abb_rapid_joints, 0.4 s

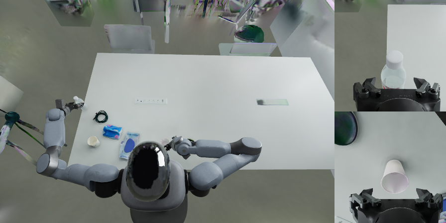R joints 4 30 -64 144 -70 38 -59, 278 -67 127, 33 30 -89, -68 74 0, 94. L joints 27 -21 3 -55 -58 30 25, 608 665 115, 72 -1 -70, -1 -100 0, 84. Camera -38 -45 1274, 45 -2 -90, 0 -100 2
T_ROB_R: MoveAbsJ [4.4,30.2,-64.1,144.2,-69.5,38.1,-59.0], vmax, fine, tool0;
T_ROB_R: g_MoveTo 94.2;
T_ROB_L: MoveAbsJ [27.4,-21.1,3.1,-54.9,-57.8,30.5,25.5], vmax, fine, tool0;
T_ROB_L: g_MoveTo 83.6;

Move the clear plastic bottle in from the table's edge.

T_ROB_R: g_MoveTo 94.3;
T_ROB_L: MoveAbsJ [21.7,-24.9,7.7,-48.7,-55.7,28.8,26.9], vmax, fine, tool0;
T_ROB_L: g_MoveTo 84.6;
